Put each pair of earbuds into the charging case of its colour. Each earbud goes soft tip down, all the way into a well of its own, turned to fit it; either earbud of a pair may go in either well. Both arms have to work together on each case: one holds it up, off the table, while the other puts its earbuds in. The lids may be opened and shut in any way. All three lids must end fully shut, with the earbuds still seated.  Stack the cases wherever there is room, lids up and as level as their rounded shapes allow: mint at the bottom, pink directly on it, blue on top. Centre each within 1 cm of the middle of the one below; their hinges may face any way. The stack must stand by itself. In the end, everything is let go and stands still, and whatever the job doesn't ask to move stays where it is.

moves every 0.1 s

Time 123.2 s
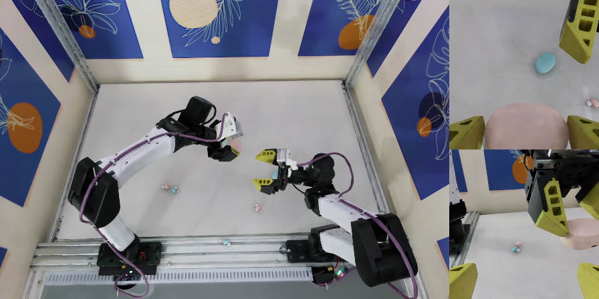C559 R519690349401500516516500599076 L508689369577562511512502401060

L504494451494518497500
L505494458494516498500
L506495464493515498500
L507495465493514499500
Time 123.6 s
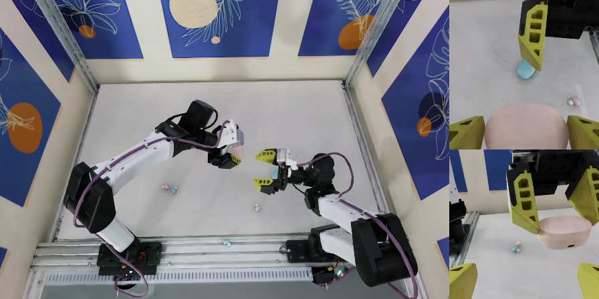C559 R519690349401500516516500599076 L510687361580560503501504400060

L507493467493513499500
L506492471494512499500
L506490474494511498500
L506488475495510498500
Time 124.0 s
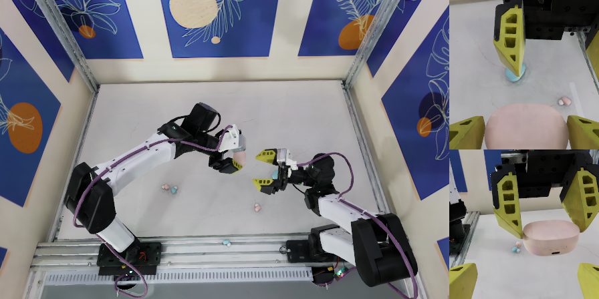C559 R519690349401500516516500599076 L512687357580561498494503400060

L506486476495510497500
L506486476495510497500
L505486478494509498500
L503487481494508498500
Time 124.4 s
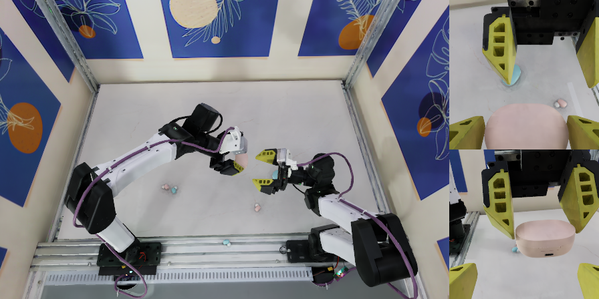C559 R519690349401500516516500599076 L513686355580560495491504401060

L503488482494507498500
L502491483494506499500
L501492483494506499500
L501492483494506499500
